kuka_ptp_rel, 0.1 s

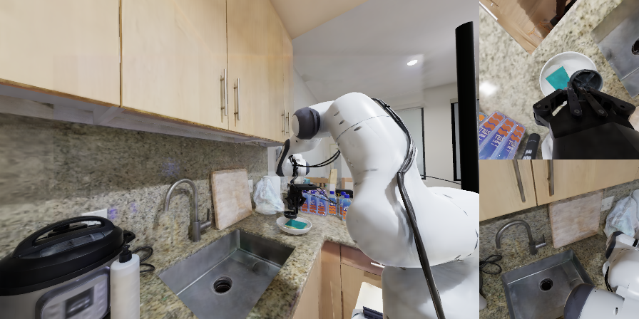R joints -33 29 -17 -100 12 127 -16, 446 -491 279, 0 -1 -100, 61 79 -1, 7. Camera 39 401 590, 70 -71 1, -71 -70 -2

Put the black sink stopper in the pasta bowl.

PTP_REL {A1 -0.05, A2 0.66, A3 0.13, A4 -0.35, A5 0.30, A6 1.04, A7 -0.17}
GRIP(0.0)
